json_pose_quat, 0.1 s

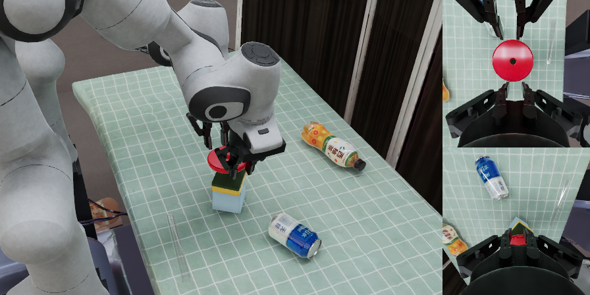R 410 -116 159, 0 19 -98, -100 -3 0, 30. L 394 8 154, 0 -18 -98, -100 -2 1, 30. Camera 77 -880 901, 27 73 -63, 94 -35 0
{"right": {"position": [0.410, -0.116, 0.159], "rotation": [0.066, -0.715, 0.692, 0.067], "gripper": 0.030}, "left": {"position": [0.394, 0.008, 0.154], "rotation": [0.067, 0.710, -0.698, 0.063], "gripper": 0.030}}

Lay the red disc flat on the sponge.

{"right": {"position": [0.407, -0.115, 0.144], "rotation": [0.067, -0.715, 0.693, 0.071]}, "left": {"position": [0.404, -0.004, 0.144], "rotation": [0.073, 0.714, -0.693, 0.067]}}
